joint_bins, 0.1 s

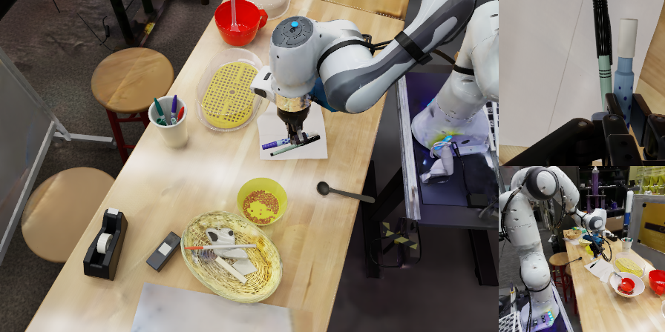R joints -2 -3 20 -137 4 129 -4, 437 150 69, -11 0 -99, -32 95 4, 14. Camera 521 647 872, 2 -45 -89, -100 -7 1

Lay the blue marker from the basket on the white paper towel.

128 127 126 125 128 132 124 0
